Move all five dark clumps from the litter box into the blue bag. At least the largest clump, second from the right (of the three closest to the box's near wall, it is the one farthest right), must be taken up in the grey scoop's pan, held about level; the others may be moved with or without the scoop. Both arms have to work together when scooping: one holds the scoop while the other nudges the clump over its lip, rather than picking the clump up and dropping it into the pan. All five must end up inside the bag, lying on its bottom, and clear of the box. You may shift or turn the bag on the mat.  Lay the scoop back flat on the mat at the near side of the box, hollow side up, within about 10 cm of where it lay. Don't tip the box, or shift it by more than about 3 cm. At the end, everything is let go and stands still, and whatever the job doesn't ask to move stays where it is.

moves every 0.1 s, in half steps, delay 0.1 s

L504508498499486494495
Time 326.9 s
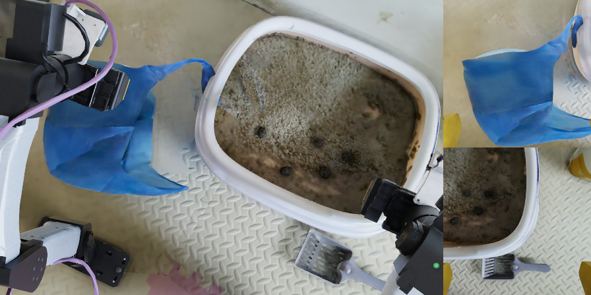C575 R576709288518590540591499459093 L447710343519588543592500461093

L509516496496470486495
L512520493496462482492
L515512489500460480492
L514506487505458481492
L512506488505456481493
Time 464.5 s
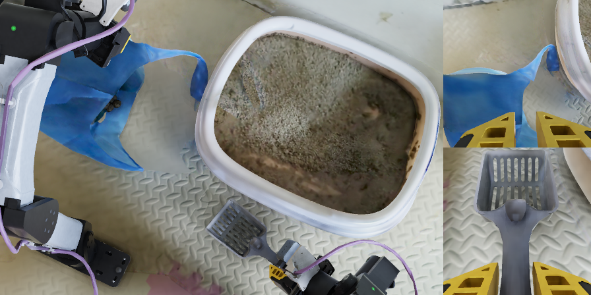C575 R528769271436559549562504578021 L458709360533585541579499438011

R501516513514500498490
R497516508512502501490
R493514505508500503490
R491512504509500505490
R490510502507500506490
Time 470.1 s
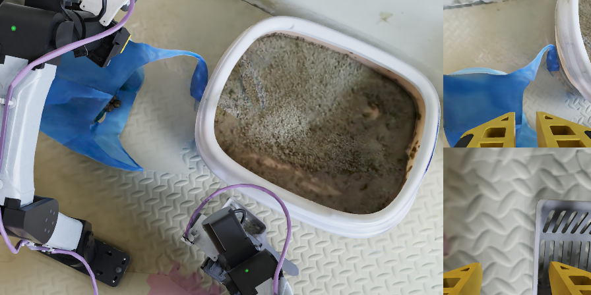C575 R502775276479595523558493581047 L458709360533585541579499438011

R505510537519508498500
R506512534516508497500
R508512534516508497500
R509512535516508497500
R509506535517508499500
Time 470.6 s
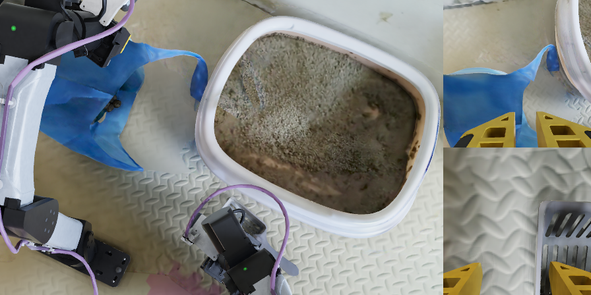C575 R502778276479595522558494581047 L458709360533585541579499438011

R507500536519508498500
R503496536519508498500
R503496536519508498500
R504496533519506498500
R504496533519506498500
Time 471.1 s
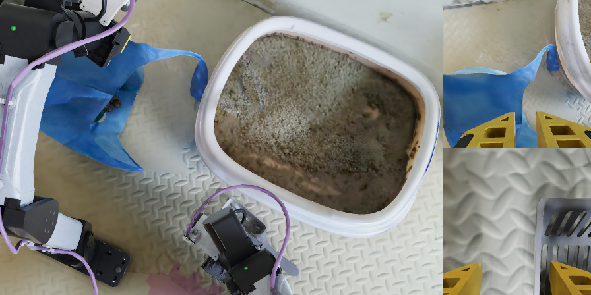C575 R502779277480595523559493581047 L458709360533585541579499438011

R503496531517506499500
R500494526513506501500
R498494520509504500500
R499496512
R500498504
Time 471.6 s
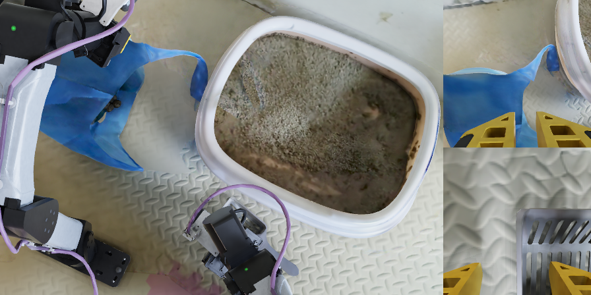C575 R503779280481593531560486579047 L458709360533585541579499438011

hold
hold
hold
R499500498498500501495
R500500500498500501495
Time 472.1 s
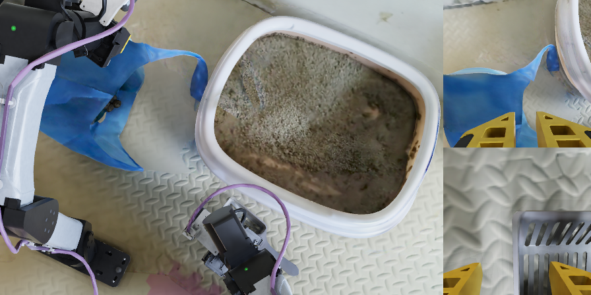C575 R503779281481593531561486578046 L458709360533585541579499438011

R500500500498500501492
R499498498500500500492
R497498499501498502492
R497498499501498502492
R497498499501498502492
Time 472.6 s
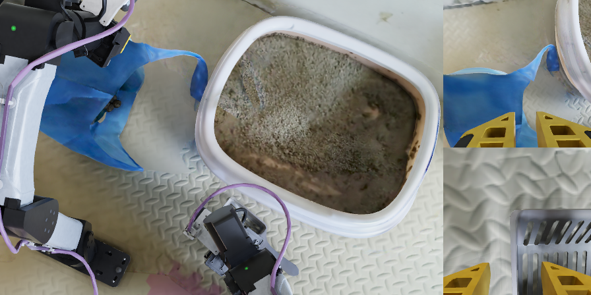C575 R503779281482593531561486578033 L458709360533585541579499438011

R497498499500498500492
R499498498500498500492
R500498500500500500492
R500498500500500500492
R500498500500500500492
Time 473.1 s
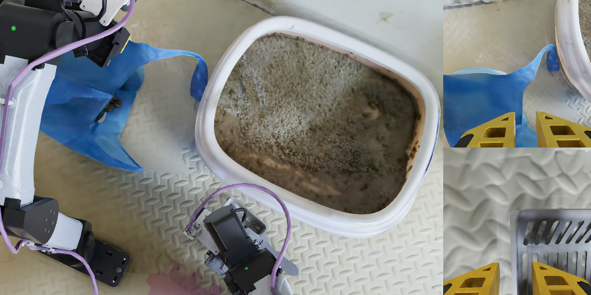C575 R503779281482593531561486578017 L458709360533585541579499438011

R498498501500500500492
R498498501500498500494
R500498500500498500495
R498498501500500500495
R497498499500500500495
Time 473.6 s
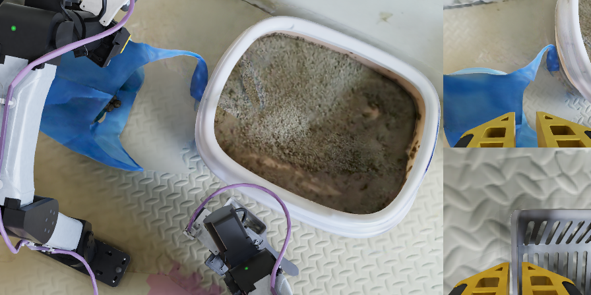C575 R503779281482593531561486578004 L458709360533585541579499438011

hold
hold
hold
R514494487497496499506
R529490472497490497500
R551490458495484498500
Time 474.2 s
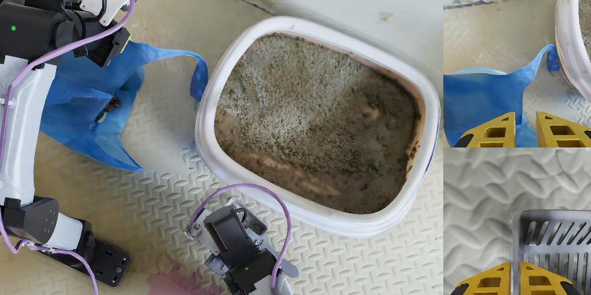C575 R504778280482593530561487578003 L458709360533585541579499438011

R567496449495478498500
R579510437492474497500
R582520427489470496500
R552520440490472498500
R545518443491470500500
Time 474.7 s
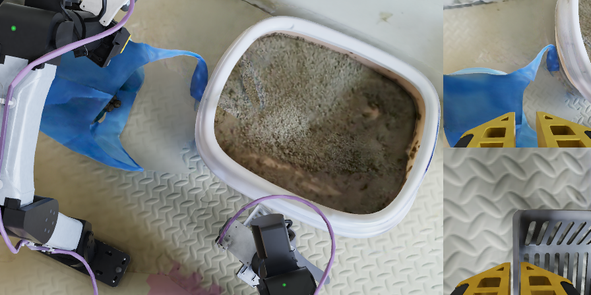C575 R519774276481593532559485580003 L458709360533585541579499438011

R546518445492470501500
R559516446494474501500
R557516447496472500500
R545516448495468502500
R536514452495470504500
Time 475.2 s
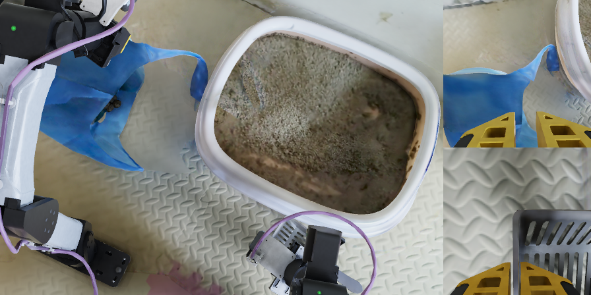C575 R533775270481593531554484582003 L458709360533585541579499438011

R520512461496472506500
R511508471498476505500
R508506479499480507500
R508504483499486507500
R506502489499490507500
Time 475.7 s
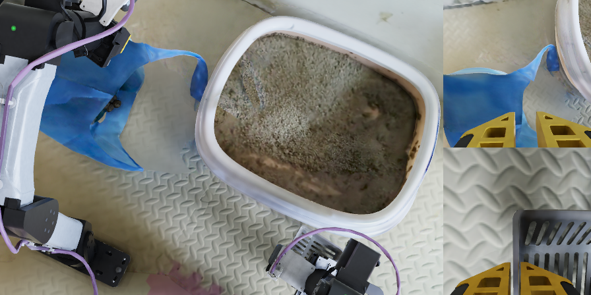C575 R541776265481594529548483586003 L458709360533585541579499438011

R499498492499490507500
R498498496501494506500
R501502497501496506500
R499502498500498509500
R496506500500496509500
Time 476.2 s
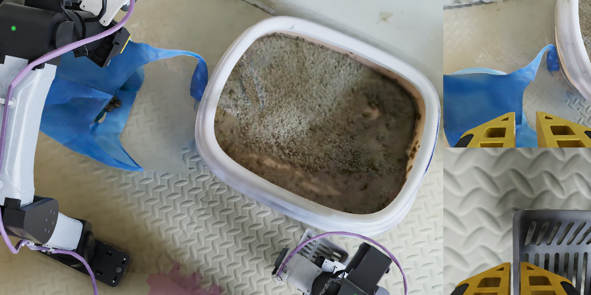C575 R544777264481594528547484587003 L458709360533585541579499438011

R495508502500496509500
R495506504501496506500
R495504504502498505500
R495500504504498505500
R495500502502498505500
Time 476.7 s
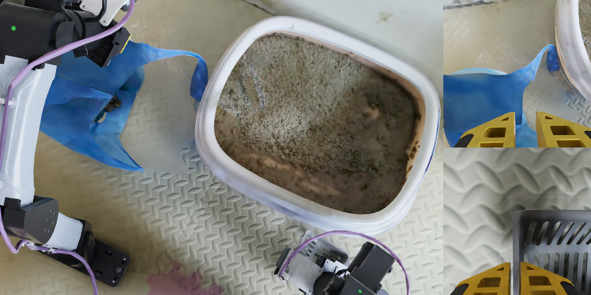C575 R544778263479594525547487587003 L458709360533585541579499438011

R493500503502498505500
R493500503502498505500
R495502502502498505500
R495502502
hold
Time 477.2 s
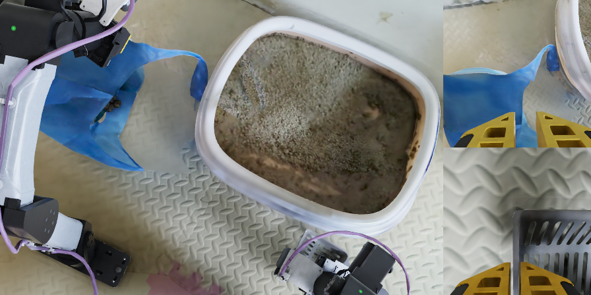C575 R544778264478594527547486587003 L458709360533585541579499438011

hold
hold
hold
hold
hold
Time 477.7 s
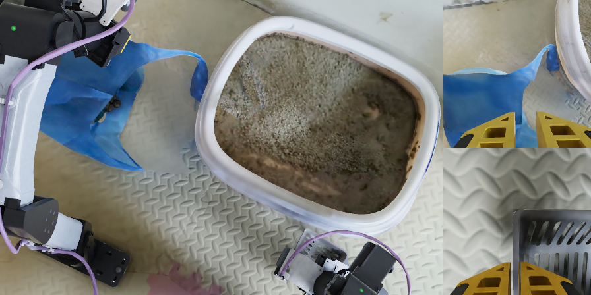C575 R543778264476593527547487587003 L458709360533585541579499438011

R499502498500500500537
R499502498500500500537
R499502498500500500522
hold
R498502496
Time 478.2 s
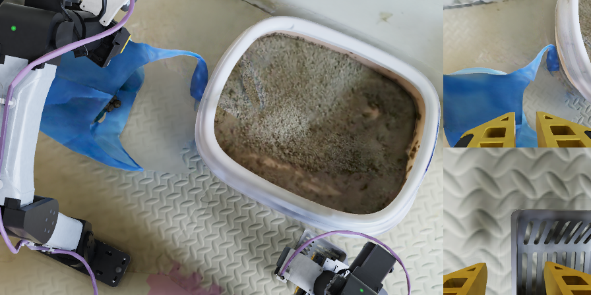C575 R544778264477593527547487587039 L458709360533585541579499438011

R498502496
R493490490496500502500
R489478485495500504500
R487464480493500505500
R487452480493500505500
R491434484
R490424482
R499422487495510504500
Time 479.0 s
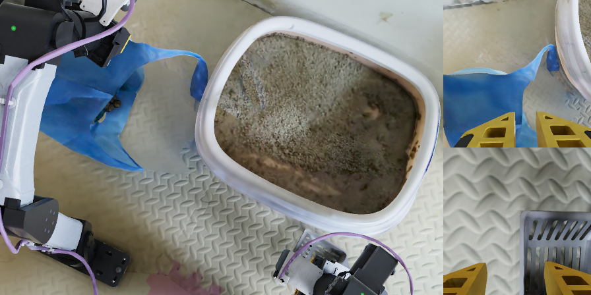C575 R542772263476593526546488588039 L458709360533585541579499438011

R509426492494520507500
R526424500492534512500
R537418506489544516500
R543412509488550518500
R543412509487552521500
